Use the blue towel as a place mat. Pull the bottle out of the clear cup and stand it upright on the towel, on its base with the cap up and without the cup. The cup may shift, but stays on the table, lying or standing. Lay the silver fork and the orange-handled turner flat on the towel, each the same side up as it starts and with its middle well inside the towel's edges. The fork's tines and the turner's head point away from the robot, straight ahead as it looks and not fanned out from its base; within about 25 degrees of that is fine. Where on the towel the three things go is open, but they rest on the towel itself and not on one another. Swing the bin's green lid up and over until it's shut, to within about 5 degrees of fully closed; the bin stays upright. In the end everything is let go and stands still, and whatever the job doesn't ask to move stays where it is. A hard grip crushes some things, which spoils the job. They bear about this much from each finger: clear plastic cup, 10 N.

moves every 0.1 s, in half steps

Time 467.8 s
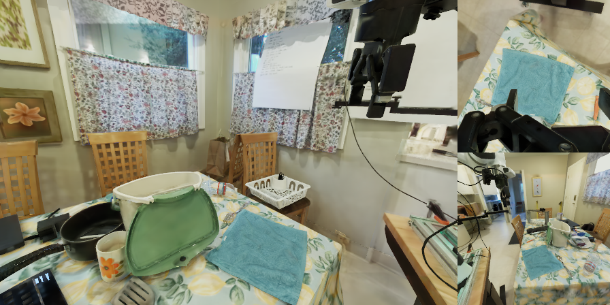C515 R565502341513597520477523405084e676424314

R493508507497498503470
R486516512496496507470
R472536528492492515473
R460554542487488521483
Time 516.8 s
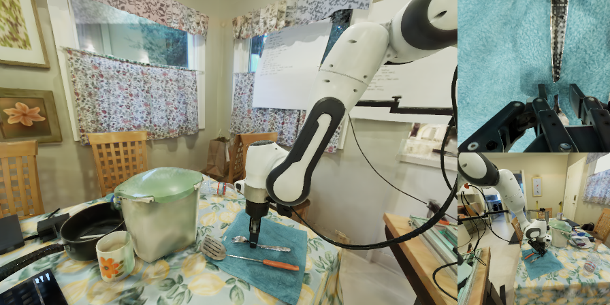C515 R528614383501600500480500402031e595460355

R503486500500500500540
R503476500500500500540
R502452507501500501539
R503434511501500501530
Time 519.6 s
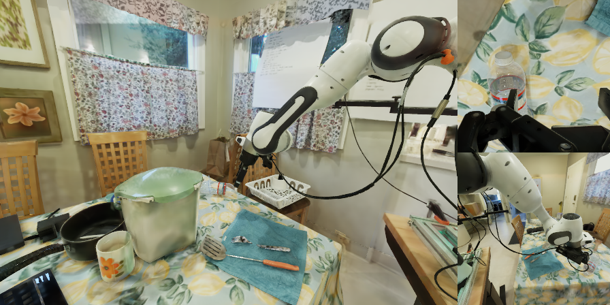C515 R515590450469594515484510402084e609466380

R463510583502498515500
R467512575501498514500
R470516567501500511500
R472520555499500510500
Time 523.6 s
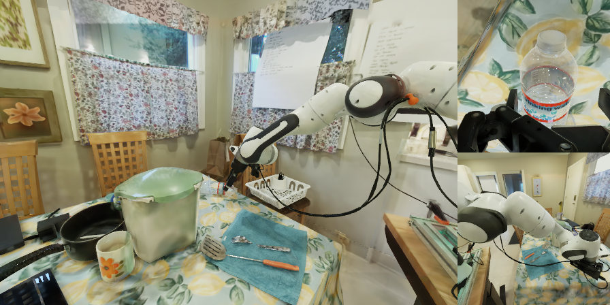C515 R503606469458590514485508402084e606497389

R480532522506500500500
R483528519507500498500
R485526519507500498500
R487526518
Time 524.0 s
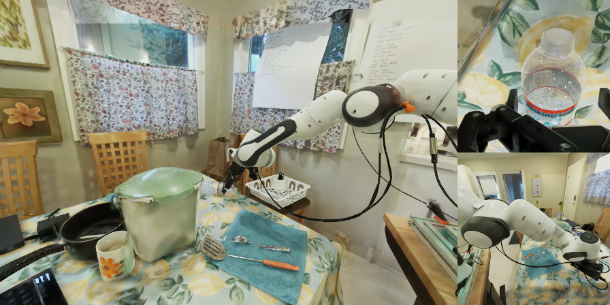C515 R501609470458590515485509402084e605503389

R489522515
R489522515
R491522513
R492518515
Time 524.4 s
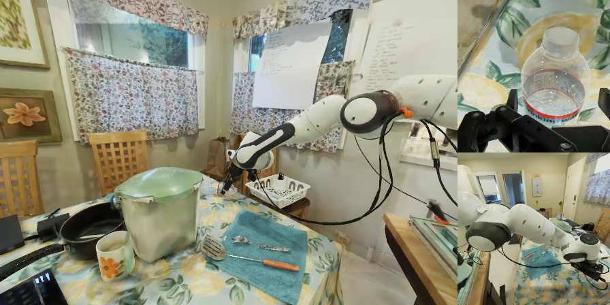C515 R499611470458590515485509402084e604507388

R495516512
R498512511
R499510510
R501508511
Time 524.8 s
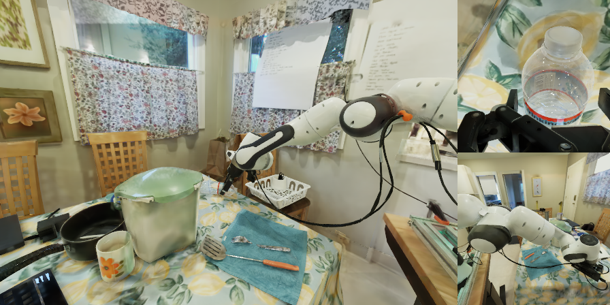C515 R499612471458589515485509402084e604509387

R502506510
R500506508
R500506506
R500504503
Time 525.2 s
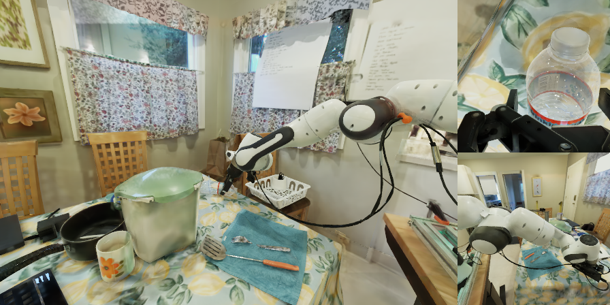C515 R499613472459589516486512402084e604511387

hold
hold
hold
hold
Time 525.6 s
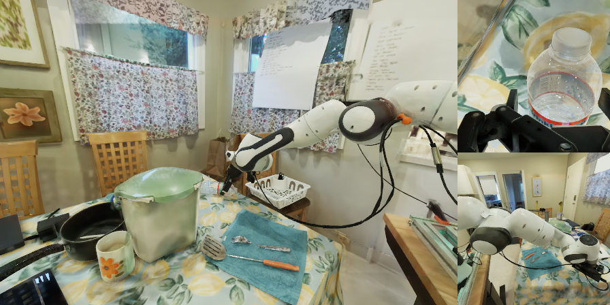C515 R499613472459589517485512402084e604511387

hold
hold
R501498499499500499460
R501498499499500499460
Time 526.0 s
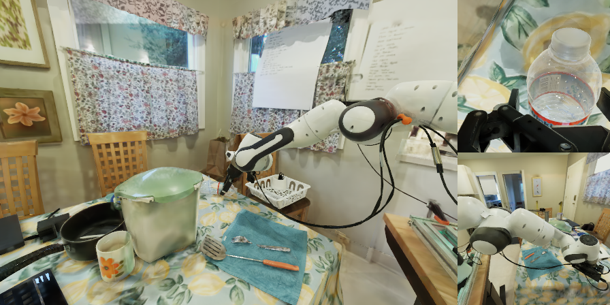C515 R499613472459590517485511402076e604511387

R501498499500500500460
R500498500500500500460
R501500499500500500460
R501500499500500500460
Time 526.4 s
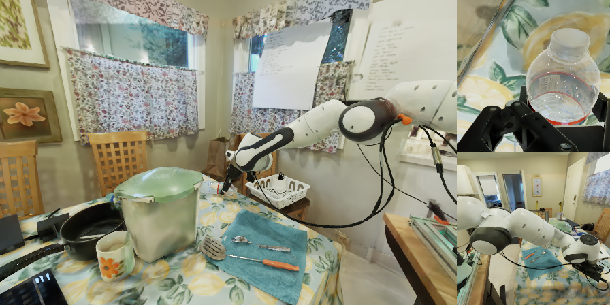C515 R499613472459590517485511402062e604511387

R501500499500500500460
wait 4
R507498495499502499490
R512496495
R532490488494504497490
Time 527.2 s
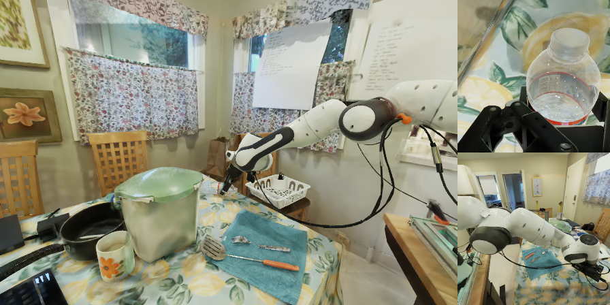C515 R499613472459590517484511402062e604510387

R550484483491506495490
R575478476488510492490
R593472471487512491490
R575472473490508493490
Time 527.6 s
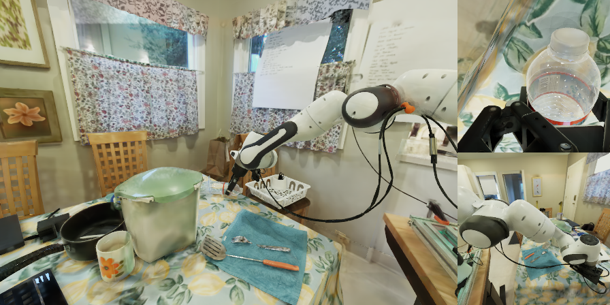C515 R508612470464592514480508402062e606501389

R570466464485512492490
R564460455481514491490
R552452442475522486490
R544442432468526482490
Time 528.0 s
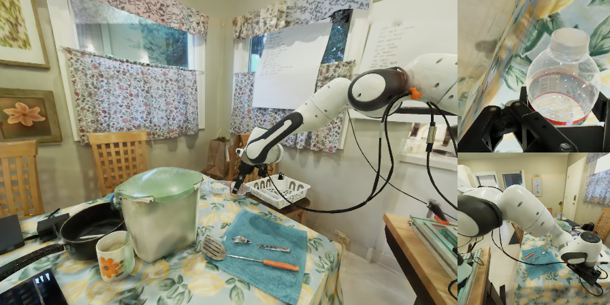C515 R517609466471595510473501404062e608489390

R535434422463528478490
R529428413462530477490
R529430408463530478490
R530434403465530479490
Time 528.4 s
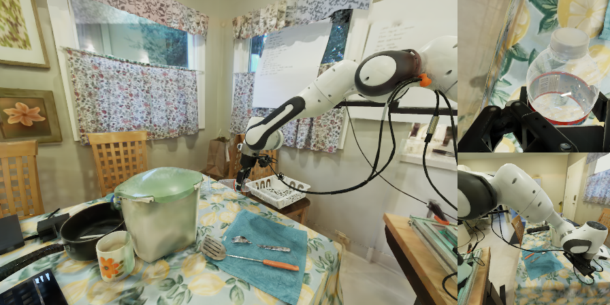C515 R522600456484599496458489410062e608479387

R524450419471524485490
R527454419472522486490
R529454416472522486490
R525458421474520487490
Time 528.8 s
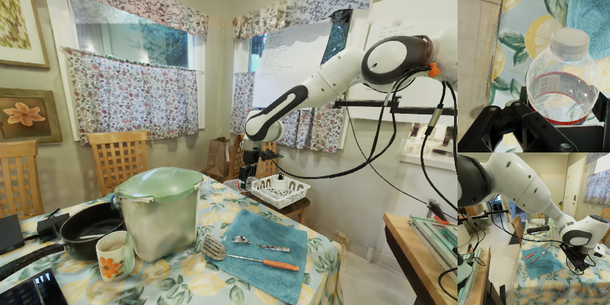C515 R528594447492599485446483418062e609472384

R526456414474520487490
R529454408471522487490
R526458414472520489490
R529460411472522489490
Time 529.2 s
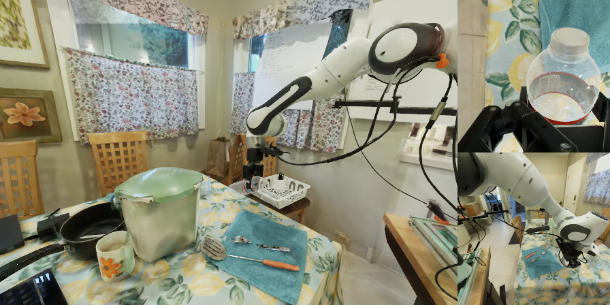C515 R533591438498597475437479425062e610467382

R530460406471522487490
R526464411474520490490
R528464409472522489490
R529464408471524487490
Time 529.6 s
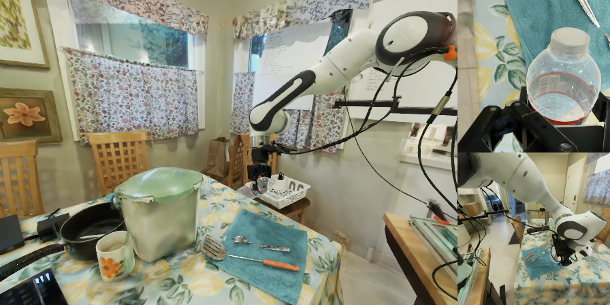C515 R540587425504592462426477437062e612462380

R524466417474522490490
R525464415472522489490
R529464411471524487490
R521466422473522492490
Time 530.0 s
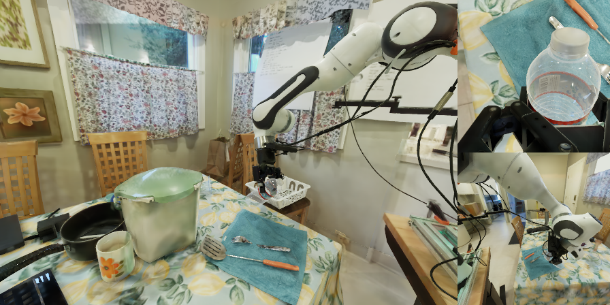C515 R546585416507587452418478447062e613459379

R523466421471524490490
R524464417468528488490
R513468434474522493490
R512468436473524492490
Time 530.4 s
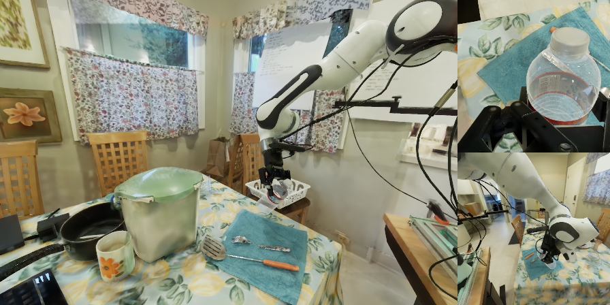C515 R553582405509579439410481462062e615456378

R511468434470526489490
R512468433465530485490
R509472436464534484490
R501480448462534485490
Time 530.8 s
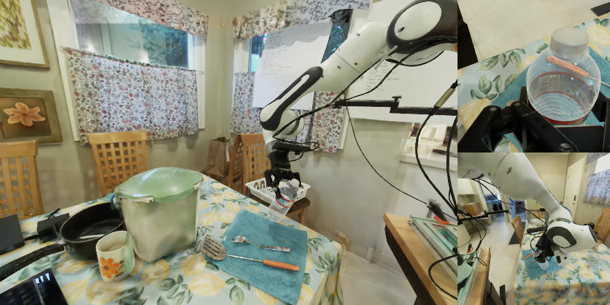C515 R558580396508568427403487478062e617456379

R494488459461536484490
R483498474461536484490
R472508486461536484490
R463520499465530488490
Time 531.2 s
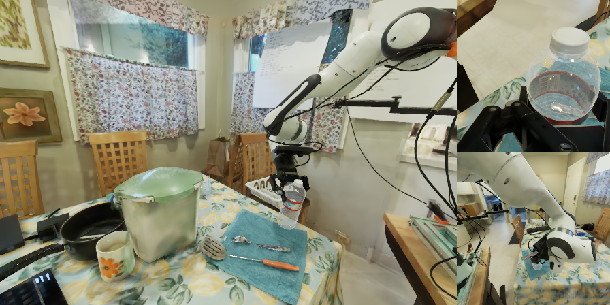C515 R562580391502554416400497496062e618460383

R456528507471524493490
R455524511480516498490
R455522511485512502490
R457516509490508505490
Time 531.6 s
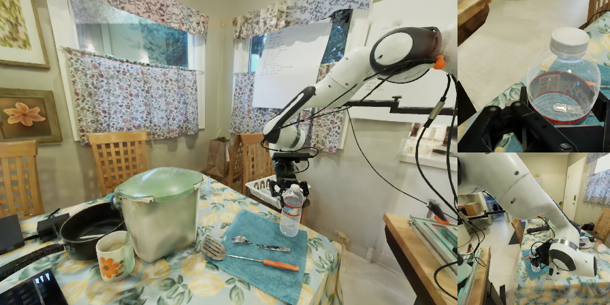C515 R561585391499547412400503503062e617467387

R459512509492506506490
R461510508493506507490
R461508508493506507490
R462508506495504509490
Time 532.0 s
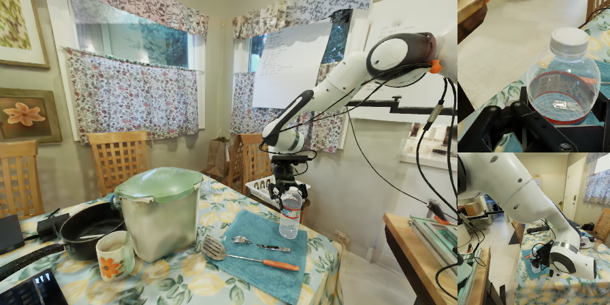C515 R561587391498546411400504504062e617469388

R464510508495504509490
R464508508495504509490
R465504506495504509490
R465500506495504509490
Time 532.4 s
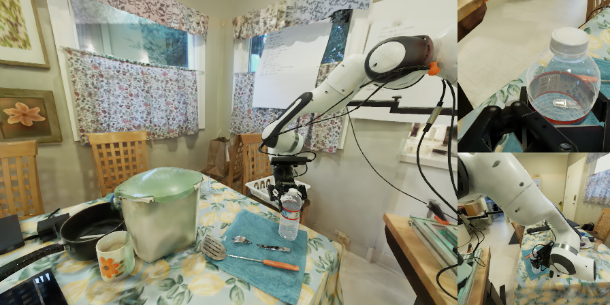C515 R561588391498546411400505504062e616470389

R465498506496504510490
R465498506496504510490
R465498506496504510490
R469498505495502509490
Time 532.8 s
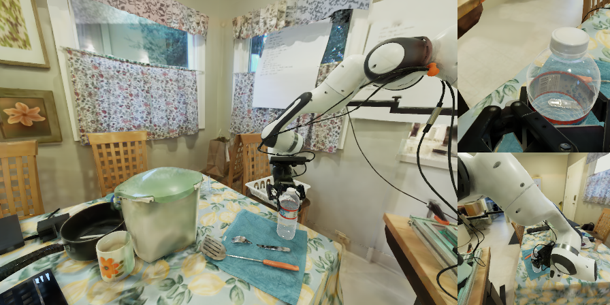C515 R558588392496545411400503506062e616471389

R477500501496500507490
R487502499497500506490
R496502499
hold
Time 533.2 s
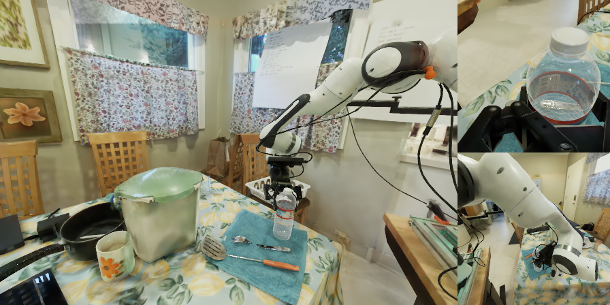C515 R556588392495544410400501506062e616473390

hold
hold
hold
hold
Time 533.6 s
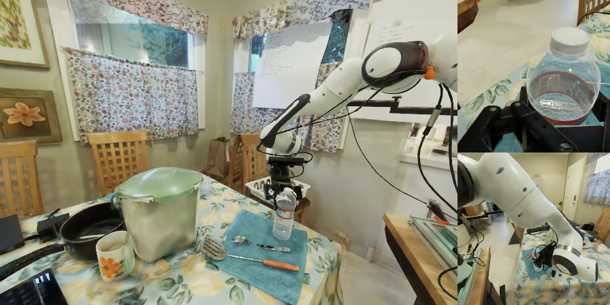C515 R556588392495544410400500506062e616473390

hold
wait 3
R503498497500500500521
R503498497500500500521
R501498499500500500521
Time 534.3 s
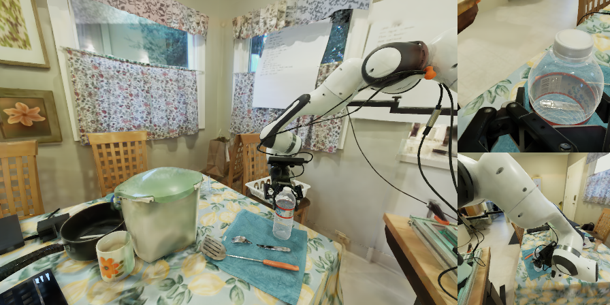C515 R556588392495544410400500506073e616473390

R501498499501500499515
R500498500501500499506
hold
hold
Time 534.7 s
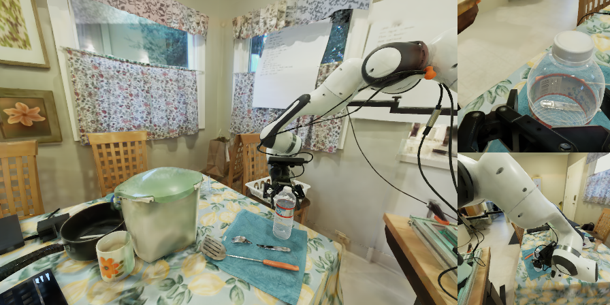C515 R556588392495544410400500506083e616473390

hold
hold
hold
hold
hold
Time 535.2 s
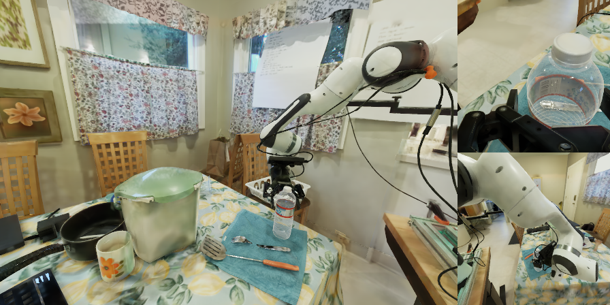C515 R556588392495544410400500506083e616473390

R502500507
R502498515
R502490537
R505482558
R506462578
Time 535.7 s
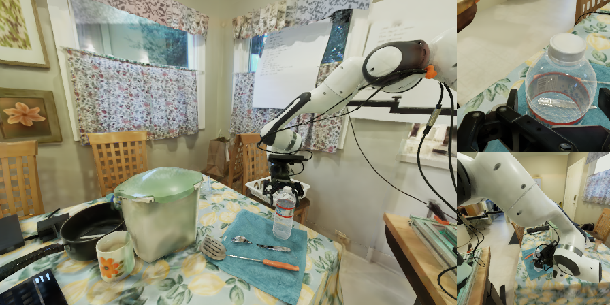C515 R556586396493545411400499507083e617473390

R509448589
R510438582
R509434570
R510448549498494496500
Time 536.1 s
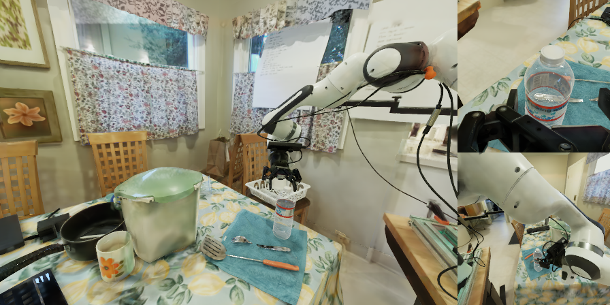C515 R556575406492544411400498508083e619473392

R509462535498494496500
R510480519500494494500
R511494512500494494500
R512502508500496494500
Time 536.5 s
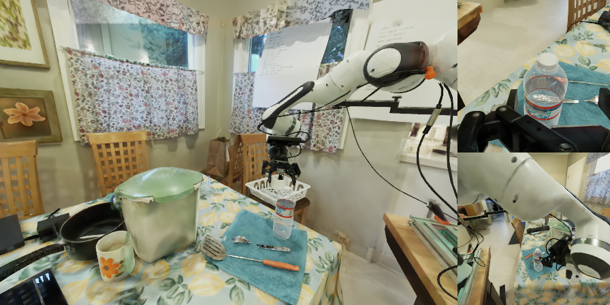C515 R556571409492544411400498508083e620473392

R512504508500496494500
R512504508500496494500
R512504508500496494500
R509504508498496496500
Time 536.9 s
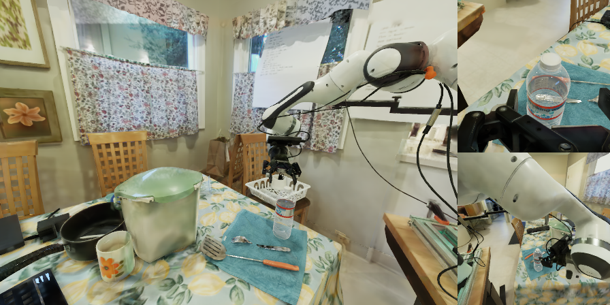C515 R557571409494544411400499507083e620473392

R505504507
R500506506
R497508503
R497508500
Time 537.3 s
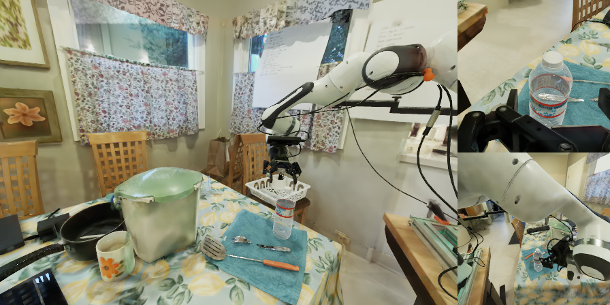C515 R557572410495544410400500506083e620474393

R499504499
hold
hold
R499496499
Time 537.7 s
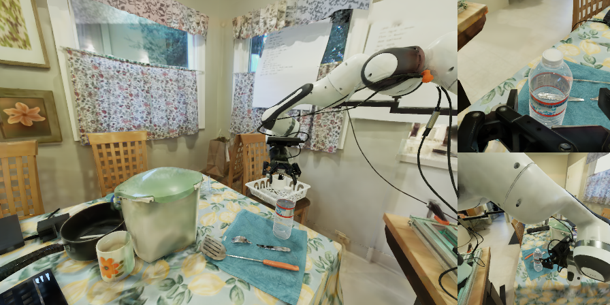C515 R557572410495543410400500506083e619475393

hold
hold
hold
hold
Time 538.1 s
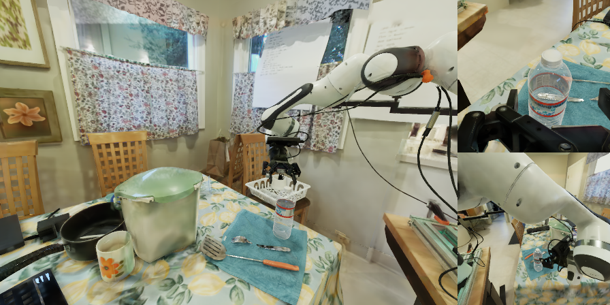C515 R557572410495544410400500506083e619475393

hold
hold
hold
hold
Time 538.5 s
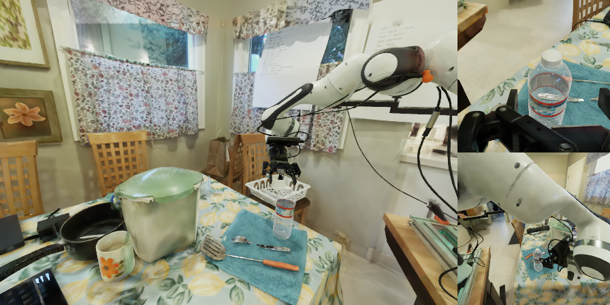C515 R557572410495544410400500506083e619475393

hold
hold
hold
hold
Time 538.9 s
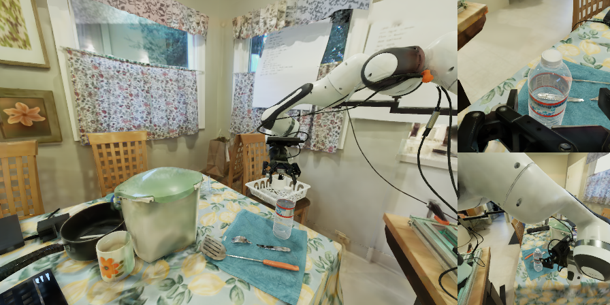C515 R557572410495544410400500506083e619475393

done
